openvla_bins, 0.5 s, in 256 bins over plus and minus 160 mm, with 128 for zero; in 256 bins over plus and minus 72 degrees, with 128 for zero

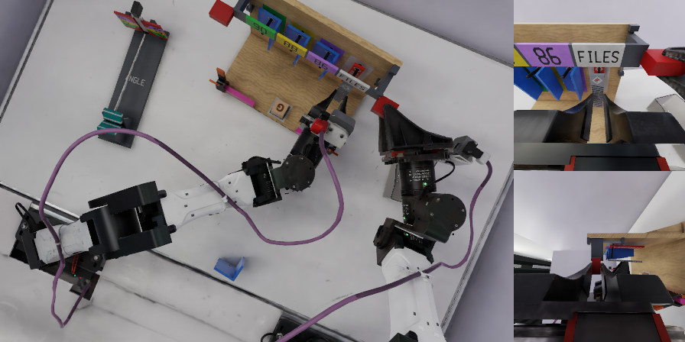R 231 -102 656, -8 -100 3, -1 3 100, 17. L 158 -142 730, 51 -86 -1, 86 51 -2, 22. Camera 865, 0 -3 -100

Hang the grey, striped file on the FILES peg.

128 128 128 128 128 128 49 128 127 128 128 128 128 0
